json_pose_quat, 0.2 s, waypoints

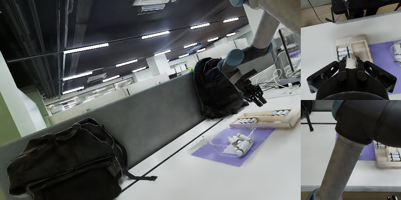R 509 -290 109, -44 2 -90, 17 98 -7, 28. Camera 71 598 381, 86 -51 -5, -49 -79 -37
{"arm": {"position": [0.509, -0.290, 0.109], "rotation": [0.224, -0.091, -0.970, 0.013], "gripper": 0.028}}

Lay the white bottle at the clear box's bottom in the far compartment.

{"arm": {"position": [0.509, -0.290, 0.110], "rotation": [0.226, -0.097, -0.969, 0.013]}}
